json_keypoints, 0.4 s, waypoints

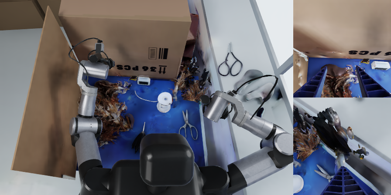R 379 -355 264, 34 -37 -86, -78 -63 -3, 0. L 669 256 309, 71 -2 -70, -3 -100 0, 59. Camera -19 34 1275, 43 -1 -90, -2 -100 0
{"right": {"points": [338.7, -309.7, 367.3, 387.2, -348.4, 264.1, 371.7, -361.0, 263.5]}, "left": {"points": [584.0, 258.3, 393.5, 668.0, 216.8, 308.8, 670.3, 295.3, 309.1]}}

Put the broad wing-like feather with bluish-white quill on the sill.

{"right": {"points": [330.6, -409.3, 375.3, 356.2, -469.7, 274.3, 336.7, -473.9, 273.9]}, "left": {"points": [584.0, 258.4, 393.3, 668.1, 216.7, 308.8, 670.3, 295.7, 308.9]}}
